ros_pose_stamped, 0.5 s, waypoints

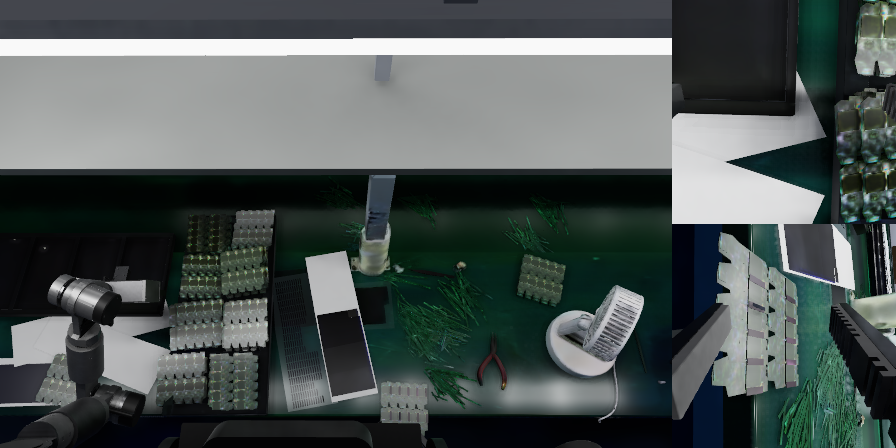R 95 -207 59, 76 50 -42, 50 -3 86, 45. L 396 402 125, 31 -1 -95, 3 -100 2, 92. Camera 32 -43 1169, 46 0 -89, 0 -100 0
right_pose: {position: {x: 0.0951, y: -0.2072, z: 0.0586}, orientation: {x: 0.509, y: 0.672, z: 0.506, w: 0.181}}
right_gripper: {position: 0.0446}
left_pose: {position: {x: 0.3958, y: 0.4023, z: 0.1247}, orientation: {x: 0.987, y: 0.016, z: 0.159, w: 0.007}}
left_gripper: {position: 0.0920}

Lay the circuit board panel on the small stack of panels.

right_pose: {position: {x: 0.1006, y: -0.2087, z: 0.0163}, orientation: {x: 0.509, y: 0.672, z: 0.506, w: 0.180}}
right_gripper: {position: 0.0443}
left_pose: {position: {x: 0.3947, y: 0.4012, z: 0.1228}, orientation: {x: 0.987, y: 0.016, z: 0.158, w: 0.007}}
